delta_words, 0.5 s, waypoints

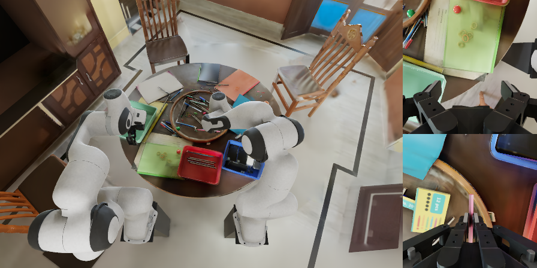R 89 1153 692, -1 100 -1, -10 -1 -99, 6. L -327 948 528, 2 100 -1, -1 -1 -100, 85. Camera 1257, 1 87 50, 100 -1 0

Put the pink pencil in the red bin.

R left 47 down 12 near 205 tipaway 1 cw 6 close 6
